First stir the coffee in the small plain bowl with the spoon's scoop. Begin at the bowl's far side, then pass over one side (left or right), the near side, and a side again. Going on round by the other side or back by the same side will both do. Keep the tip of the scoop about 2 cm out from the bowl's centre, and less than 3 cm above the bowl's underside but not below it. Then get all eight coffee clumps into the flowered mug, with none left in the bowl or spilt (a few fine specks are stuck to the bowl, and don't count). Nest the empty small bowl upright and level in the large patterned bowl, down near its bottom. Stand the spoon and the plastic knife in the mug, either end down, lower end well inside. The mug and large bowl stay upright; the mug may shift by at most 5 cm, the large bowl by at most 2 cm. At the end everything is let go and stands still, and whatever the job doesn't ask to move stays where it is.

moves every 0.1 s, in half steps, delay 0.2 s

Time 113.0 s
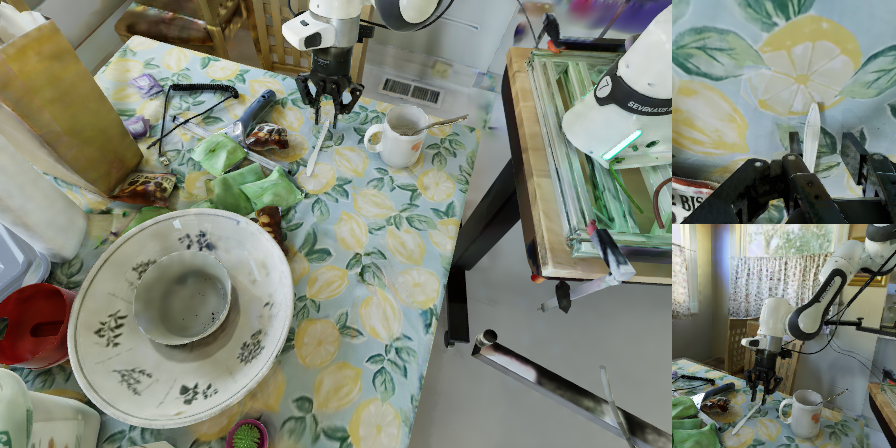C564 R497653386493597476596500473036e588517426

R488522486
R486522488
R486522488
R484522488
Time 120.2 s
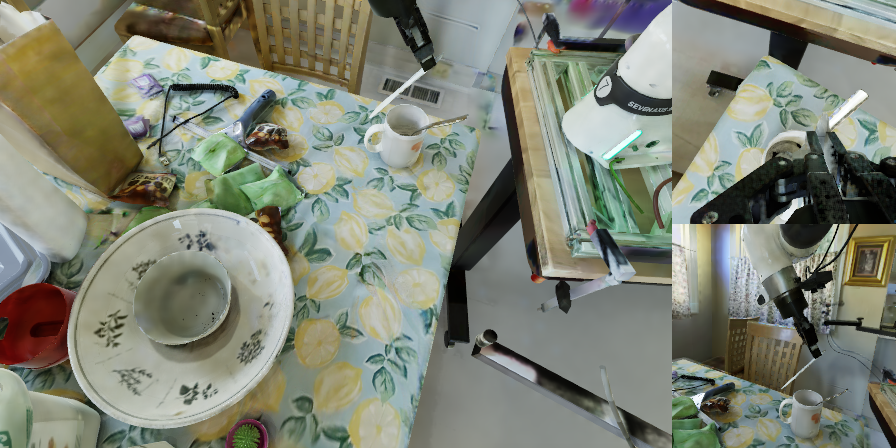C564 R539600371555583499513490401010e605484384

R505462481501548465490
R504466485501548464490
R501482490499546466490
R499496494499544466490
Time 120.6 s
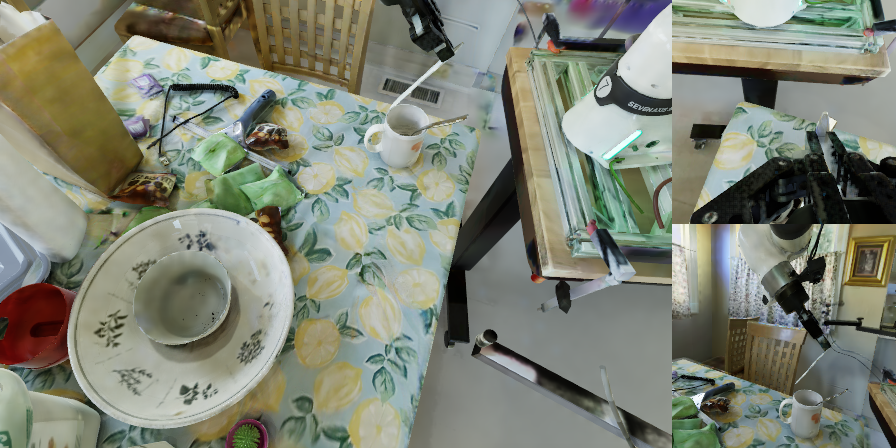C564 R544593367567573487490492401010e602486388

R494522497498534474490
R488540498499522482490
R486552498500514488490
R481556497503508494490
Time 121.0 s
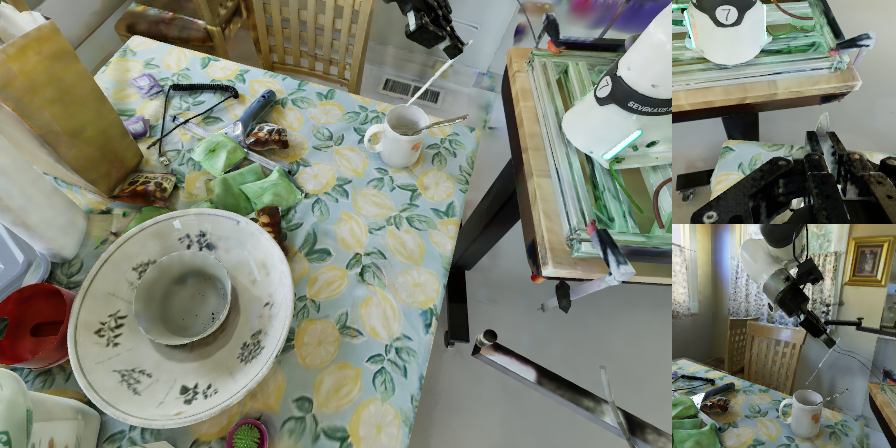C564 R547593367573563473471493405010e598489394

R474570500506506497490
R470580504506504499490
R467596511508502499490
R468608515506502499490
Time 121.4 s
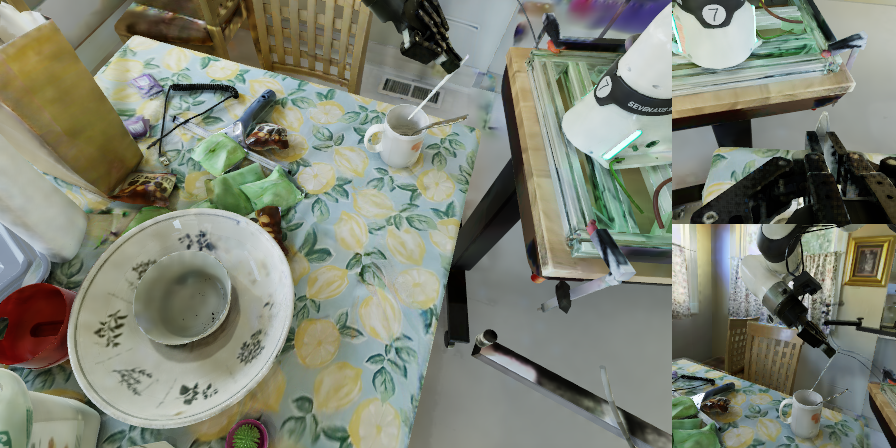C564 R547599365574559469467492406010e594493399

R466606515506502499490
R465598513506502499490
R467580511508502499490
R469566510508502499490
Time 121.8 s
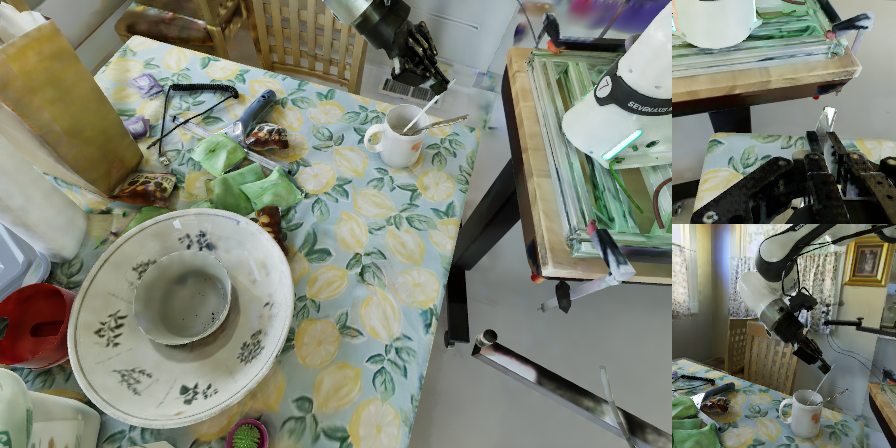C564 R545610366574559469466492406010e589498403

R471548510508500501490
R475536512508500501490
R477528511510500501526
R479526511510500501526
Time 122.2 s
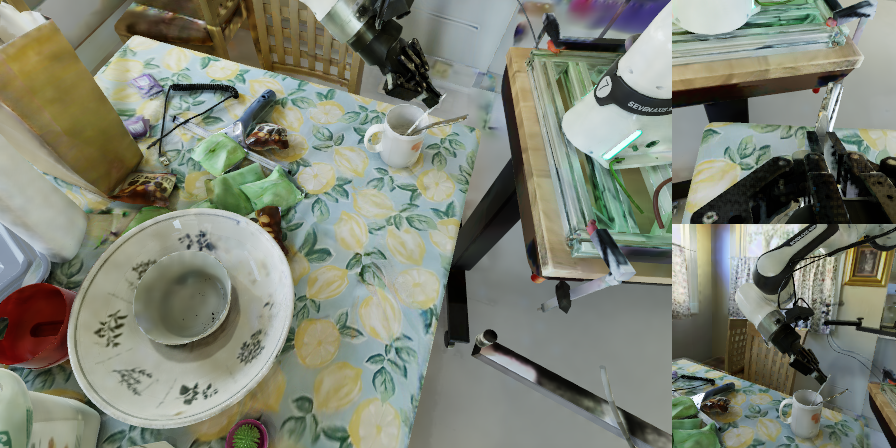C564 R544616366575558468466492406010e585502405

R479526511510500501525
R482526513510500501516
R483524508506500501507
R488518504
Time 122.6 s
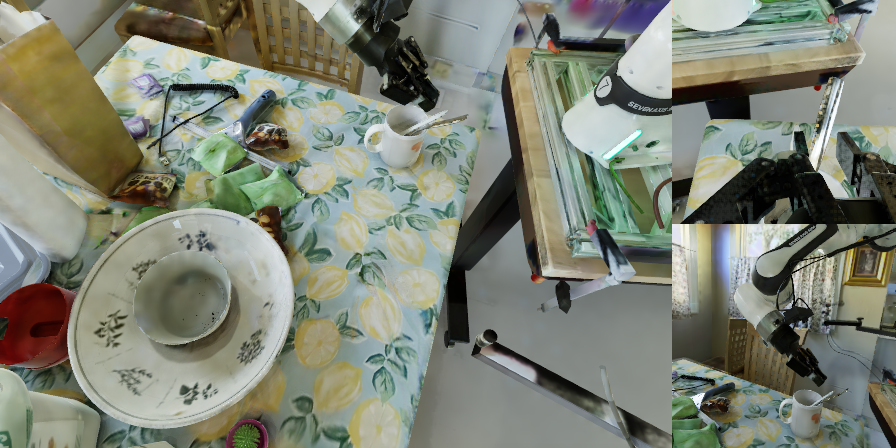C564 R543617367575559469466493406032e584503406

R494510501
R498504500
R500498502
R500496502
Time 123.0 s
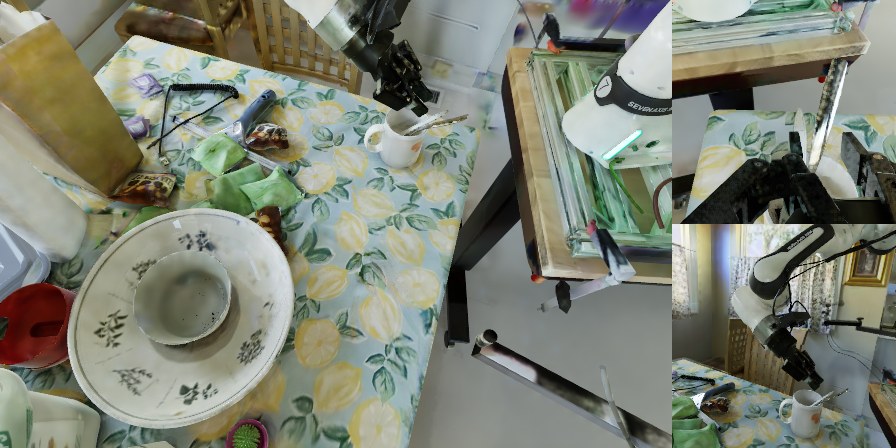C564 R541620367574560470466495406036e582505406

R502496502
R502496502
R485470508
R468444515
R452402521500500500540
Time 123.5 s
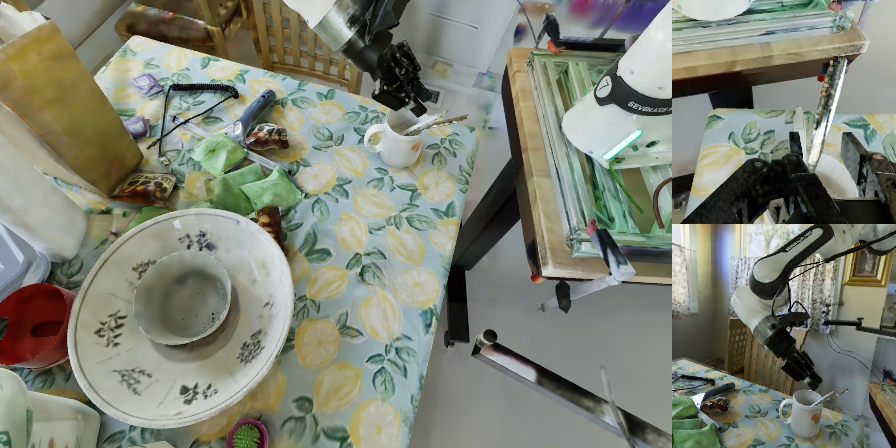C564 R541620367574560470466495406036e582505406

R447370524500500498540
R454362517500500498540
R463368509498500498540
R482408499498500498532
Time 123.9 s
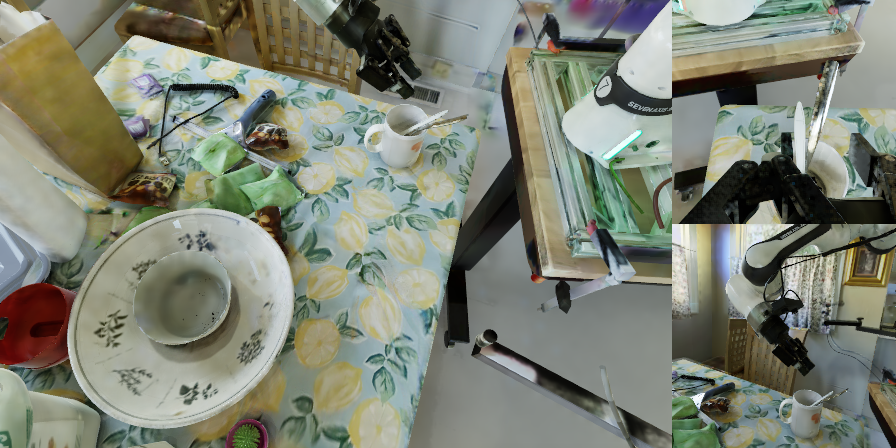C564 R534610371574561471466496406051e583504405

R495444493495500497523
R507470491495500495515
R511482490493500495506
R511484490493502495500
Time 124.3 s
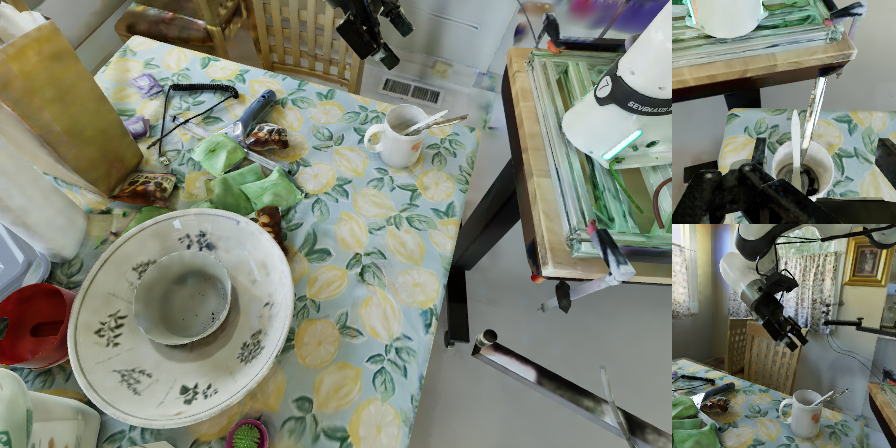C564 R529598373573562472466497406084e584501402

R509486491493502495500
R507488493495502497500
R504492497
R502494500
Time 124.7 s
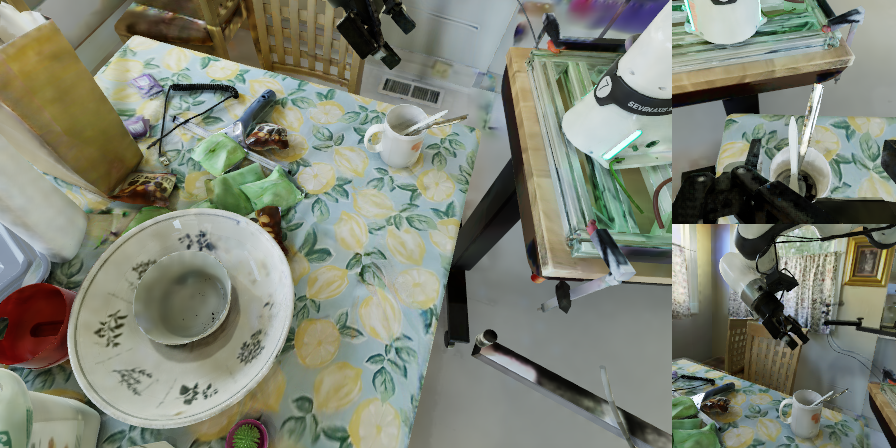C564 R530597372574561471466496406087e584501402

R500496502
hold
hold
hold
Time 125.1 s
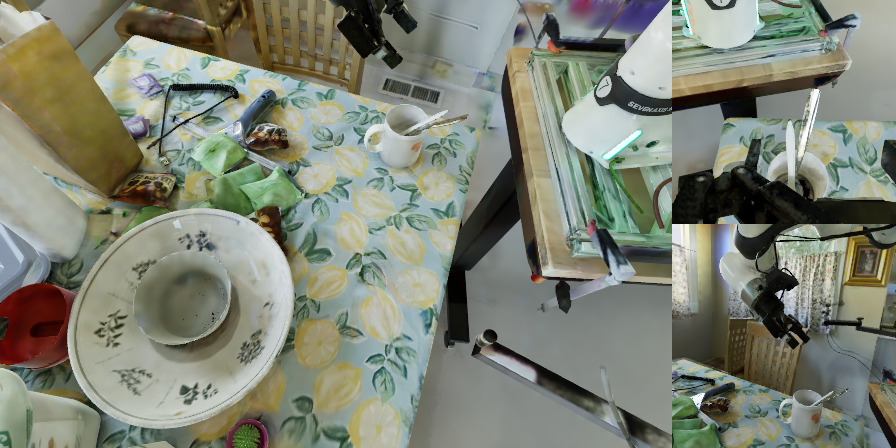C564 R530596372574560470466496406087e584501402

hold
hold
hold
hold
hold
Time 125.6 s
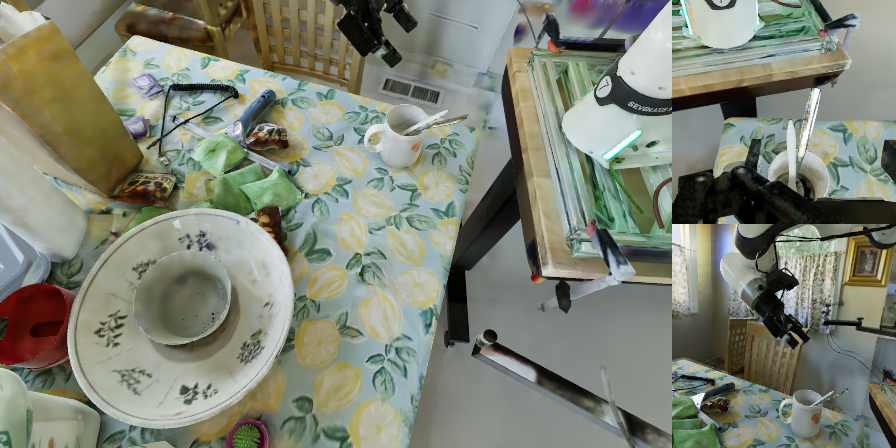C564 R530596372574560470465496406087e584501402

hold
hold
hold
hold
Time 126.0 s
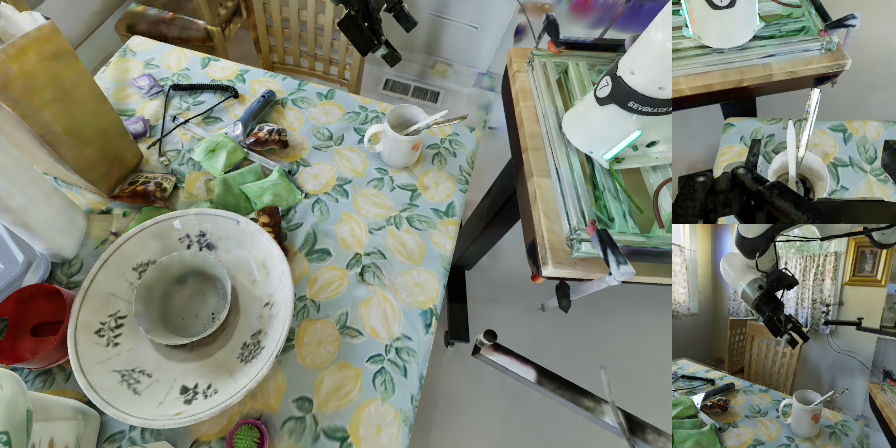C564 R530596372574560470465496406087e584501402

hold
hold
hold
hold
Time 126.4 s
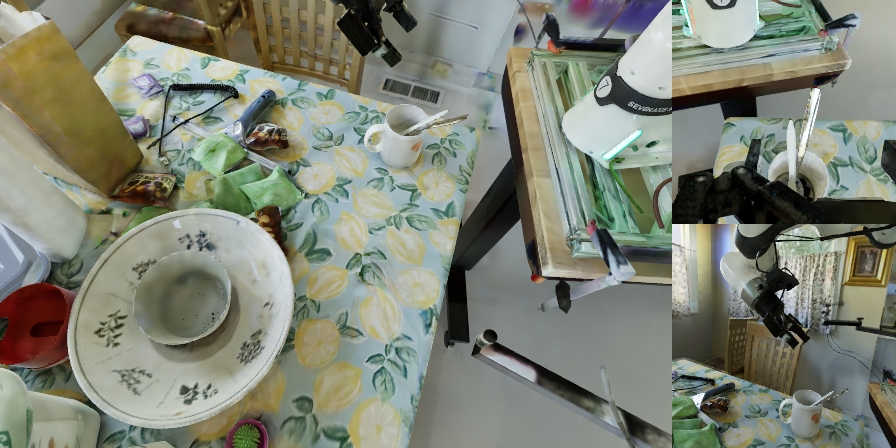C564 R530596372574560470465496406087e584501402

done
